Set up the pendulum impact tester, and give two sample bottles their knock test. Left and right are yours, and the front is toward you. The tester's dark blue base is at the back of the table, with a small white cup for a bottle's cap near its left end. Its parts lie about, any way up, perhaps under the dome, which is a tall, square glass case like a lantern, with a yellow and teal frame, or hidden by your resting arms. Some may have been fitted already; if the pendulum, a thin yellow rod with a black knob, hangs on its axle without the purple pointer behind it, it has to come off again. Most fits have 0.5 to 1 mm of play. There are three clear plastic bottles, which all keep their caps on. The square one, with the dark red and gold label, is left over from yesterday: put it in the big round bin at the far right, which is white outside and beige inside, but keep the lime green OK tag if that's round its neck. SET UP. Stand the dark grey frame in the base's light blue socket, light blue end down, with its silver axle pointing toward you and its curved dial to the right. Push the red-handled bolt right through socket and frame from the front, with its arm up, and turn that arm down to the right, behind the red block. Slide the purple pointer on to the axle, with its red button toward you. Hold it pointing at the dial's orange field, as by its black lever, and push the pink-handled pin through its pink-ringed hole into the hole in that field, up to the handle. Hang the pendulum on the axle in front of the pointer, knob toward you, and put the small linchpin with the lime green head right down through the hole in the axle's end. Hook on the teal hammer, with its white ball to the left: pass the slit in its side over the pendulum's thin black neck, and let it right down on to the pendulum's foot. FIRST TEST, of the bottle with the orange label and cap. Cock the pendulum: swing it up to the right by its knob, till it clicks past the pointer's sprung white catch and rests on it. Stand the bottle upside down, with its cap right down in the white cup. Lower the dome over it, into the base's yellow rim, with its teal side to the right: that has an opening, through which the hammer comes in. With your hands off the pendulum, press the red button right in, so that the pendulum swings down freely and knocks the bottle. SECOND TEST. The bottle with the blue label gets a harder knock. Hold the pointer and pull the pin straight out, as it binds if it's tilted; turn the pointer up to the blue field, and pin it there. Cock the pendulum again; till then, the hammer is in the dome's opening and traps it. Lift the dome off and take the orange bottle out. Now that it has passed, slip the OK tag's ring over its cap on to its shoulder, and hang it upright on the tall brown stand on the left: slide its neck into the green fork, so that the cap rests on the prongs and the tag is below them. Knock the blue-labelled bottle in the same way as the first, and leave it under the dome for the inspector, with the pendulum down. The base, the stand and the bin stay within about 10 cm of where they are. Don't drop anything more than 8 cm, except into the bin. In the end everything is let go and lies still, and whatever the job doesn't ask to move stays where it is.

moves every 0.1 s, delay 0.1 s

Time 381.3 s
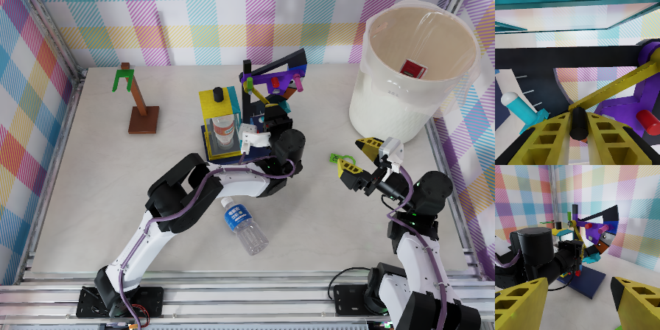C559 R552676363427494568568502574062 L512691411476501597500400501014

L507494498500504500490
L507495498500504500490
L506495499500503500490
L505496499
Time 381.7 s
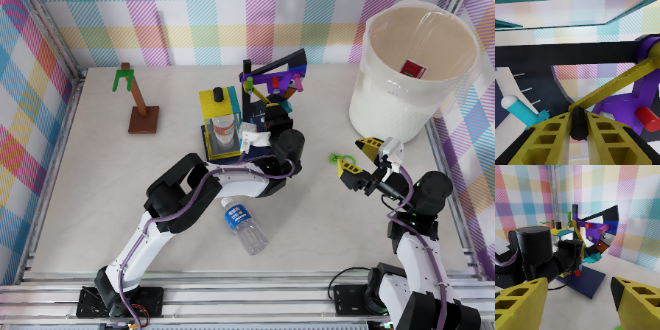C559 R552676363427494568568502574062 L513691411479501598500400501014

L504497499
L503498499
L502498499
L502498499
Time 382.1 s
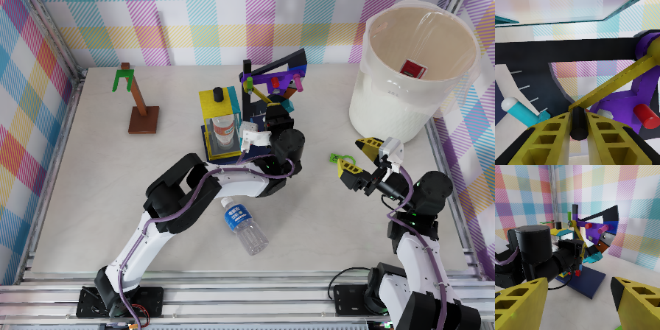C559 R552676363427494568568502574062 L513690411480501598501400501014

L502498499
L502498499
L501498499
L501498499
L501498499
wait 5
L504496500501500498490
L507493501501500497490
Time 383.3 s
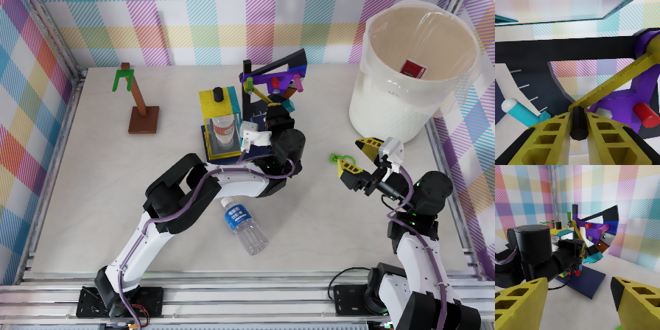C559 R552676363427494568568502574062 L514690411480501598501400502014

L509490502502500496490
L509490502502499495490
L506492503501498495490
L504494504501497494490
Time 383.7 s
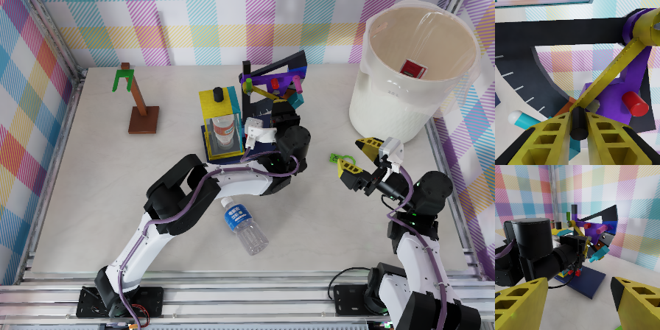C559 R552676363427494568568502574062 L518685411483501598499400501014

L501498504501497495490
L499501503502497495490
L497504503502497495490
L497504503502497495490
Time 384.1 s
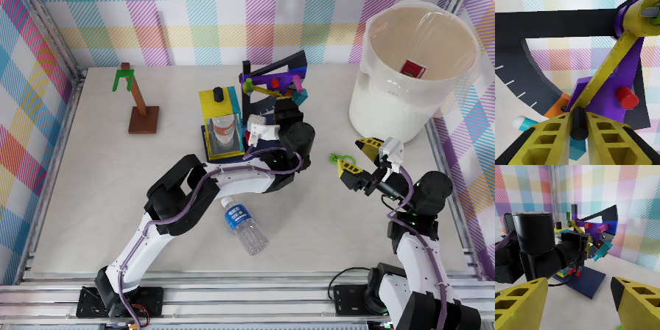C559 R552676363427494568568502574062 L519684411483501598499400501014

L497504503502497495490
L497504503502497495490
L497504503502497496490
L497504503501497497490
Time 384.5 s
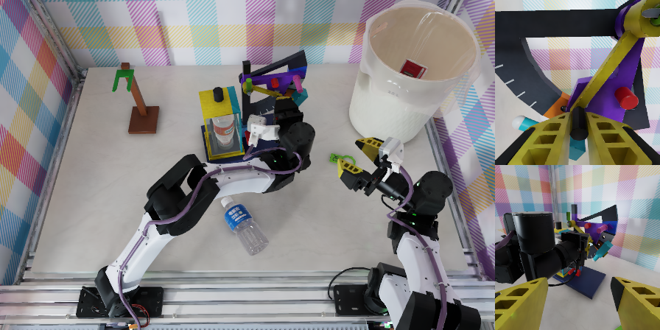C559 R552676363427494568568502574062 L519684411482501598497400501014

L497505503501497497490
L496505502
L496504502
L496504502
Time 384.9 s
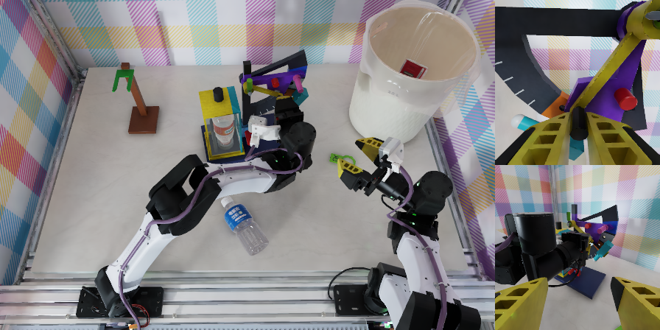C559 R552676363427494568568502574062 L519684411481501598494400499014

L496504501
L496504501
L496504501
L496503501
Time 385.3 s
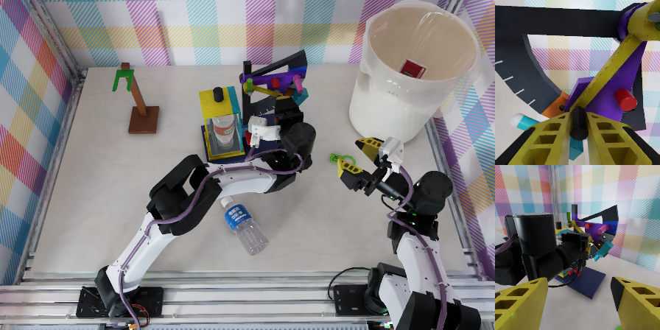C559 R552676363427494568568502574062 L519684411481500598493400499014

L497503501
L497503501
L500498502500499500490
L503492503500500499490
L505486503500500497490
L506481504501500496490
L507478504501501496490
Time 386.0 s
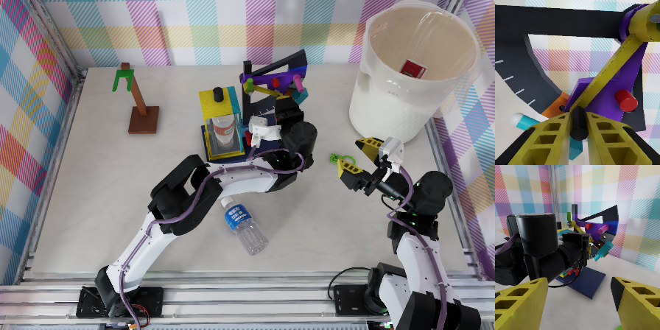C559 R552676363427494568568502574062 L520683412480500598491400499014

L507478504501501496490
L504483502
L502488501
L501494501
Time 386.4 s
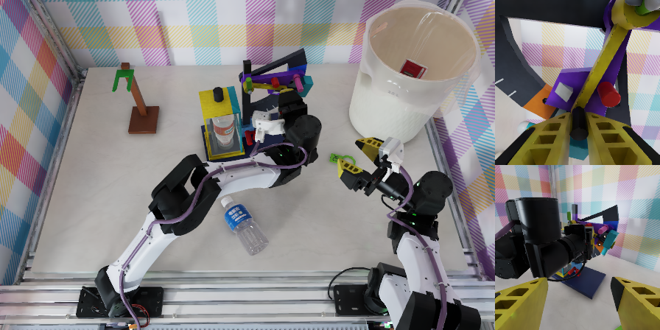C559 R552676363427494568568502574062 L521679413480500598487401497014

L500495501
L500495501
L500495501
L500495501
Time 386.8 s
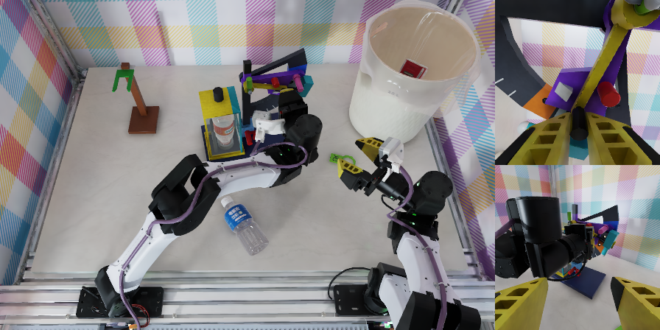C559 R552676363427494568568502574062 L521679413480500598487401498014

L500495501
L500495500
L500495500
L500496500
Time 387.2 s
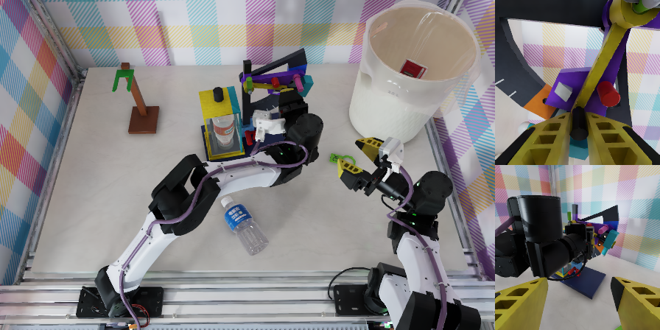C559 R552676363427494568568502574062 L521679413480501598488401498014

L500496500
L500496500
L499499500500501503524
L498501501499501506524
L497504501498500510517
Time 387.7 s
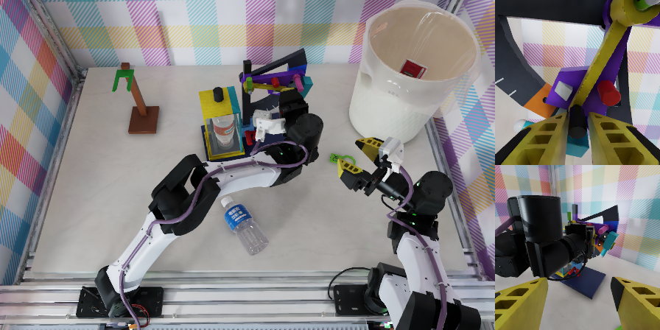C559 R552676363427494568568502574062 L523679413482501598489401499036

L493507500498498512500
L492507499498497510500
L491507498499497507500
L491507498499497505500
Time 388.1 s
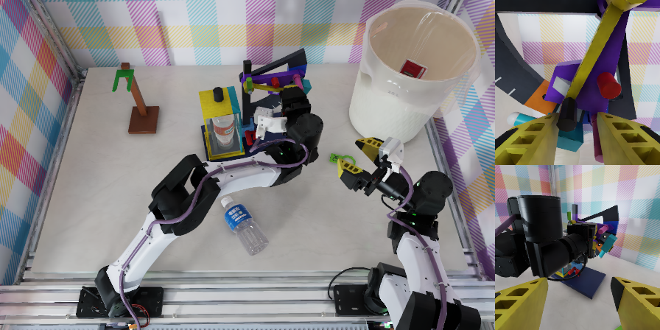C559 R552676363427494568568502574062 L524679413484501599496400500036

L491507498499496505500
L491507498499496504500
L491507498499496504500
L491507498499496503500
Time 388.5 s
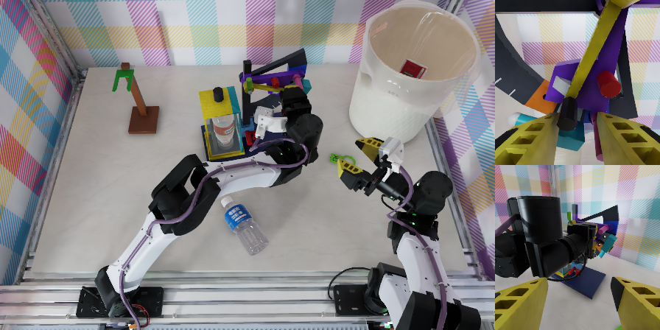C559 R552676363427494568568502574062 L523679413485501599498400501036

L493504498500497502500
L494499499500497500500
L495497499
L497497499
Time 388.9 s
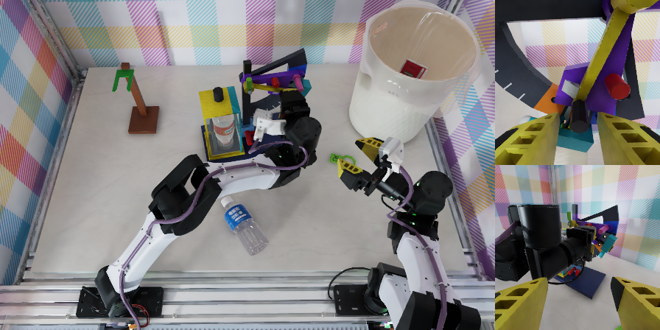C559 R552676363427494568568502574062 L522681412483501599501400501036

L498497500
L499497500
L500497500
L500497500
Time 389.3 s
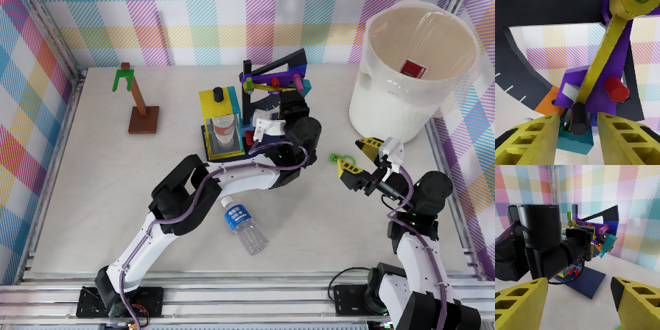C559 R552676363427494568568502574062 L522681412482501598501400501036

L500497500
L500498500
hold
hold
L501502500
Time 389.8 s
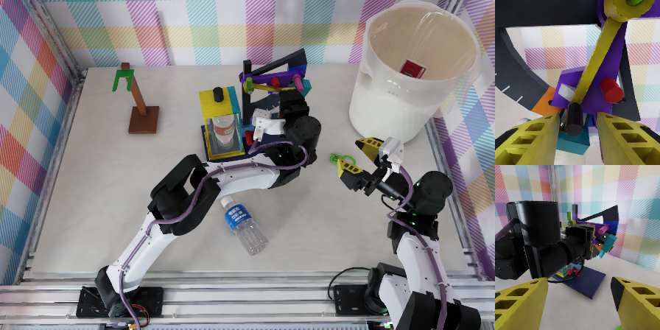C559 R552676363427494568568502574062 L522680412482501598500400501036

hold
hold
hold
L502502492
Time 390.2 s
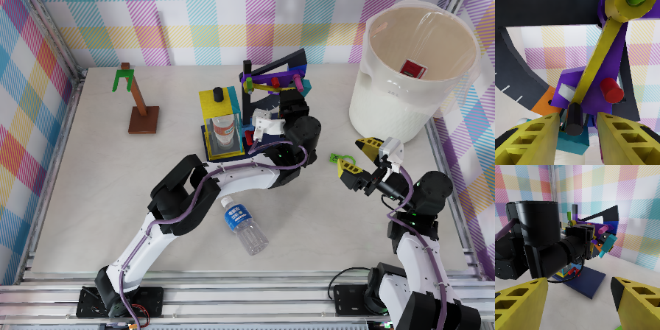C559 R552676363427494568568502574062 L522680412482501598499400501036

L504502484
L505502474
L508502465
L502486461499503505500
L492470462499505509500
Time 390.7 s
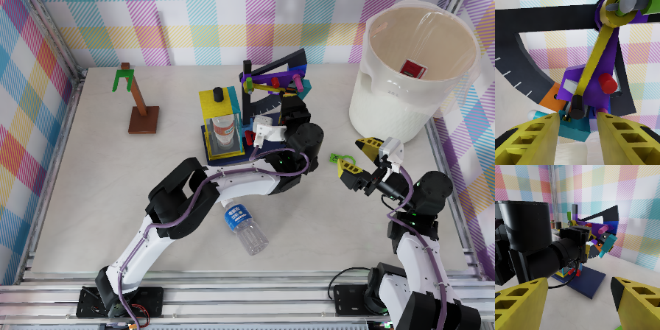C559 R552676363427494568568502574062 L523681404483502599502400503036

L475453470498506514500
L467443477498507519500
L464450479496510524500
L466464479495513529500
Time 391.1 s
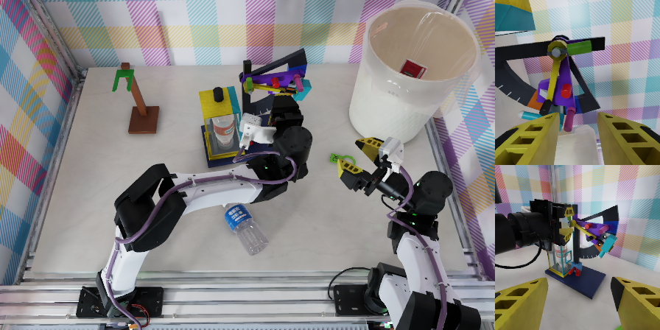C559 R552676363427494568568502574062 L512660394488500599511401502036

L471483480494513531500
L475494483494513530500
L481502488494511527500
L480505487495512528500
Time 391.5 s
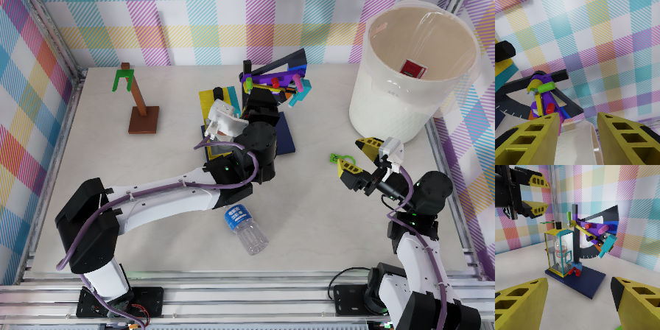C559 R552676363427494568568502574062 L500649386498501600531405502036

L476506486495513529500
L483509490496510525500
L484509491497511524500
L486515492497513527500
